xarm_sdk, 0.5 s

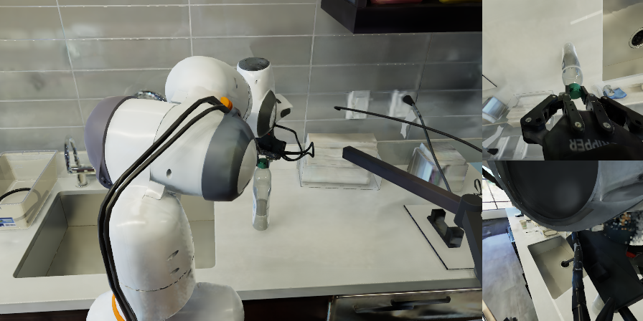R 384 -416 246, 24 -25 -94, 70 72 -1, 29. Camera -446 101 834, 76 -41 -51, -47 -88 0
arm.set_servo_cartesian([384.1, -415.9, 246.4, -179.5, 20.1, 135.8])
arm.set_gripper_position(278)

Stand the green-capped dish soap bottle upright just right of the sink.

arm.set_servo_cartesian([371.0, -405.8, 224.1, -180.1, 21.7, 136.3])
arm.set_gripper_position(0)
